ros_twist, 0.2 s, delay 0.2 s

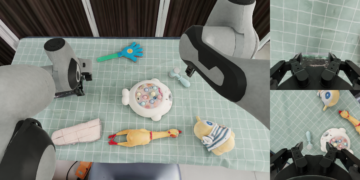R 587 -239 240, 0 0 -100, -69 72 0, 68. L 568 273 64, 0 0 -100, -98 -18 0, 76. Camera 210 -11 854, 40 2 -91, 5 -100 -1

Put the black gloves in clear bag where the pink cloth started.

right_twist: {linear: {x: 0.000, y: 0.000, z: 0.000}, angular: {x: 0.00, y: 0.00, z: 0.00}}
right_gripper: {position: 0.068}
left_twist: {linear: {x: -0.122, y: -0.139, z: -0.050}, angular: {x: 0.01, y: 0.00, z: 0.01}}
left_gripper: {position: 0.060}
